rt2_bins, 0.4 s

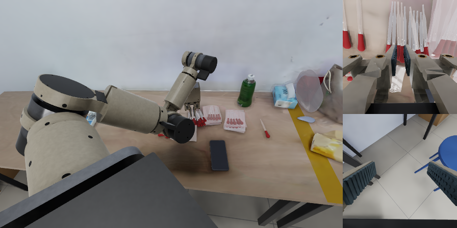R 553 -425 -36, 67 0 -74, -2 -100 -1, 76. L 522 489 57, 1 1 -100, 79 -61 0, 11. Base. Head 52 52. Camera 147 45 684, 34 60 -72, 78 -61 -15

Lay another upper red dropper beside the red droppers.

0 128 128 128 128 128 128 0 131 123 128 127 129 130 214 128 128 128 128 128
